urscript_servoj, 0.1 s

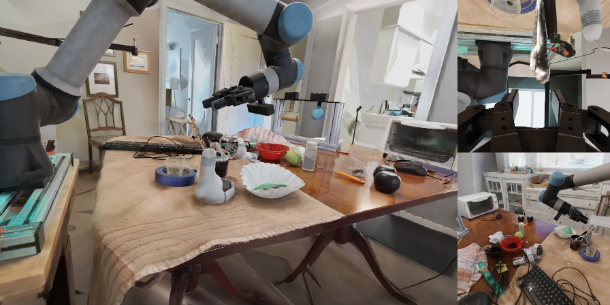R joints -201 -54 72 -43 -114 -13, 439 -132 220, -92 -8 -38, 10 -99 -3, 38. Camera 200 -677 237, 46 86 -23, 89 -46 8
servoj([-3.5095, -0.9448, 1.2635, -0.7471, -1.9884, -0.2214])
rq_move(142)

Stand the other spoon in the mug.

servoj([-3.5029, -0.9284, 1.2178, -0.7162, -1.9825, -0.2183])
rq_move(22)
